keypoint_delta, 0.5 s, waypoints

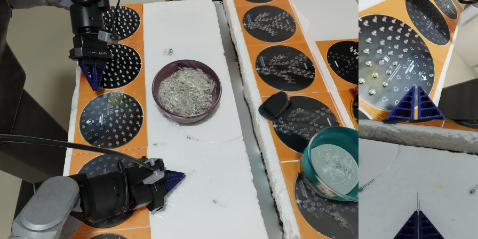R 6 613 150, 83 42 36, 39 1 -92, 4. L -240 583 398, 15 44 -89, -64 -64 -43, 6. Camera 643, 0 89 45, 100 0 0

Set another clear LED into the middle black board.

R487424551441587465433589472 L500500500503503502497497498
